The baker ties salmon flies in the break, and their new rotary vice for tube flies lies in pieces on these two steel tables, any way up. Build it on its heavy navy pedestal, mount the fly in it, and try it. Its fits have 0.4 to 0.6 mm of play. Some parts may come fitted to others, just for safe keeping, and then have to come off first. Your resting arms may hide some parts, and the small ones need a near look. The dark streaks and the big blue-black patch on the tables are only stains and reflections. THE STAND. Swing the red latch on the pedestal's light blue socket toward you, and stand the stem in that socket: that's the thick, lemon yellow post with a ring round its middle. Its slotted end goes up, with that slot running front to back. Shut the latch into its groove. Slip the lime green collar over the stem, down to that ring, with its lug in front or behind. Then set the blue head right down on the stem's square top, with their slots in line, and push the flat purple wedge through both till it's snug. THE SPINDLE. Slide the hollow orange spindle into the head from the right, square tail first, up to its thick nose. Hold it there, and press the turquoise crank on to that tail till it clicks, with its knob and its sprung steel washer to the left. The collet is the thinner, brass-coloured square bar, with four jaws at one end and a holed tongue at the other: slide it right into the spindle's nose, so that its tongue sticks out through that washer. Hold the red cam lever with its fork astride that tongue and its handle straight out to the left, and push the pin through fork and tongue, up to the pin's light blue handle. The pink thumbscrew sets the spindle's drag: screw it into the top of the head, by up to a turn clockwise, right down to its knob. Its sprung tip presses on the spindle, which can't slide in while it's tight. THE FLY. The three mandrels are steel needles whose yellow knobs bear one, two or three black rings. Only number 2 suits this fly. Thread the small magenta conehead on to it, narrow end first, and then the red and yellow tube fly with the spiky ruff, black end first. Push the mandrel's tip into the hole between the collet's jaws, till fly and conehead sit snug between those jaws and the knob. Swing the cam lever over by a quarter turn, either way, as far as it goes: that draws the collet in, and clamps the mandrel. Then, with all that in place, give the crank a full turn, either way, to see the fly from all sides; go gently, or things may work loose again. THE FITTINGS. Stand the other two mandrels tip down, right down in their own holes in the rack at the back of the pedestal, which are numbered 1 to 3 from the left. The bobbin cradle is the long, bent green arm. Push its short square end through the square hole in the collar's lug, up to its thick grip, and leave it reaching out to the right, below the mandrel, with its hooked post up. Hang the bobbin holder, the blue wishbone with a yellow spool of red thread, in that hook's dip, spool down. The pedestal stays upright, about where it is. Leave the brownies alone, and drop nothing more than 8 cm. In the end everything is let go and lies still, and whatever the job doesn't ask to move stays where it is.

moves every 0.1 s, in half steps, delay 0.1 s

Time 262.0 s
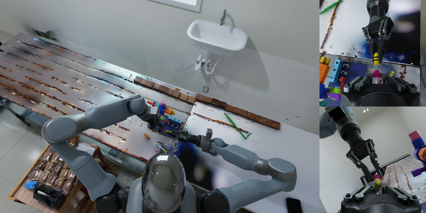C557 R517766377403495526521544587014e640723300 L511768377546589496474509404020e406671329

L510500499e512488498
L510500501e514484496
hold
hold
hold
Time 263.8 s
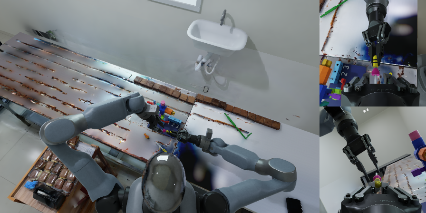C557 R517766377403495526521544587014e640723299 L510762376547588495474509404031e406669325

R558504484 L473492510501504506500
R567508489 L476490513503504504500
R538506499 L465504523505510507500
R513502504 L452520529506516513500
R503500504 L450538533504518518500
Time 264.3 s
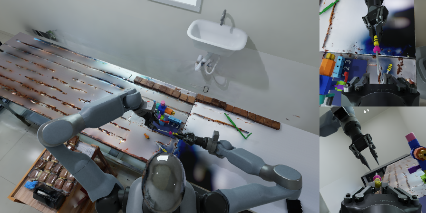C557 R526767374403495525521544587014e642723292 L501762380540591494465510407031e406668325

R503500504 L455548528504520518500
R503502504 L472536518504512512500
R503502504 L476540515504512512500
L472554516506518515500
L474558514504516516500
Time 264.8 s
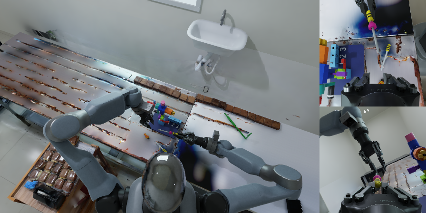C557 R527767374403495526521544587014e642723292 L493772385528596494452509413031e410668329

L478558513504516516500
L476562515506518515500
L477562511504516516500e516518530
L479562511504516516500e519520532
L483560510504518514500
